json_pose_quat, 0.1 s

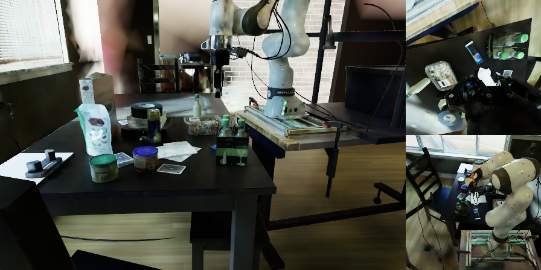R 361 169 229, 2 2 -100, 38 92 3, 44. Camera 649 1162 402, -21 -93 -32, -98 22 0
{"arm": {"position": [0.361, 0.169, 0.229], "rotation": [0.009, 0.195, 0.981, 0.012], "gripper": 0.044}}

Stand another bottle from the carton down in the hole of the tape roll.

{"arm": {"position": [0.355, 0.202, 0.228], "rotation": [0.000, 0.209, 0.978, 0.000]}}
